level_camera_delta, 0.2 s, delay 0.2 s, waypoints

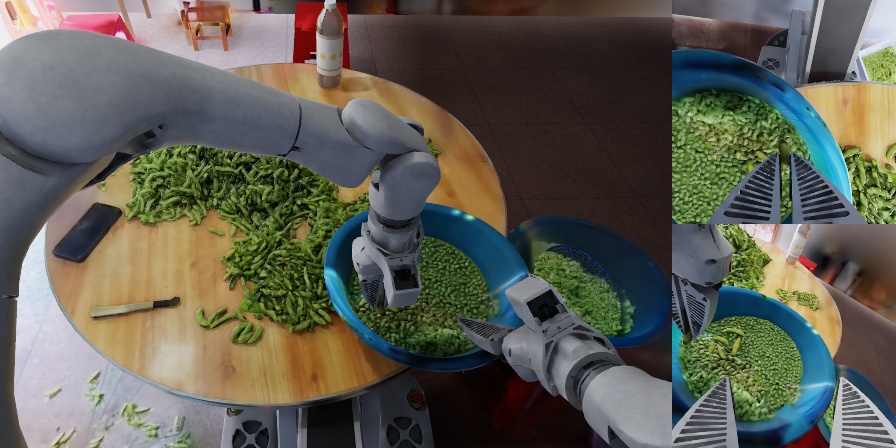R 268 594 335, -5 65 75, 85 -37 37, 119. L 94 675 381, 2 100 2, -99 2 -16, 10. Camera 825, 2 77 63, 100 -3 0

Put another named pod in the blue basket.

R500500500500500500501 L520540505500502501499
